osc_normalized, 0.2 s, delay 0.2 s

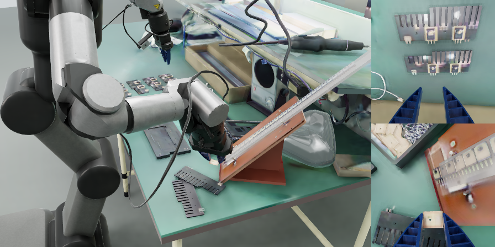R 332 -296 66, 31 33 -89, 73 -68 0, 27. L 415 424 112, 18 2 -98, -11 99 0, 30. Camera -38 -1056 705, 29 80 -52, 94 -35 0

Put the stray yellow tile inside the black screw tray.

[0.075, 0.342, 0.000, -0.002, 0.005, -0.098, 1.00, 0.000, 0.000, 0.000, 0.000, 0.000, 0.000, 0.41]
